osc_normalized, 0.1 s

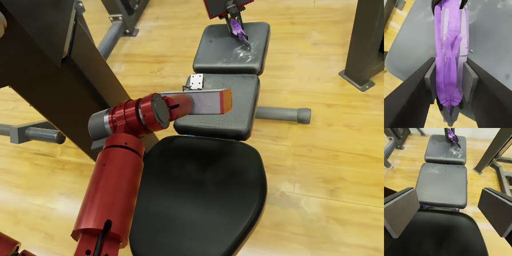R 328 -111 156, 22 65 -72, 95 -31 1, 78. L 459 260 41, 6 -32 -95, -99 -11 -3, 26. Camera 381 -587 689, -15 59 -79, 96 -12 -27

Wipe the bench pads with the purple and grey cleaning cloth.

[0.000, 0.000, 0.000, 0.000, 0.000, 0.000, -0.99, -0.031, 0.014, -0.002, 0.000, 0.000, 0.000, 1.00]
